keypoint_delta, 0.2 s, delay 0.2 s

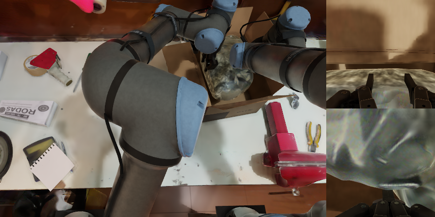R 397 727 576, 0 97 23, -42 -20 88, 1. L 197 736 572, -1 100 -1, -19 1 98, 45. Camera 908, 1 90 44, 100 -2 0

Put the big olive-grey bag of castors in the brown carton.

R497526501495498504499500496 L506524499502499505503499496
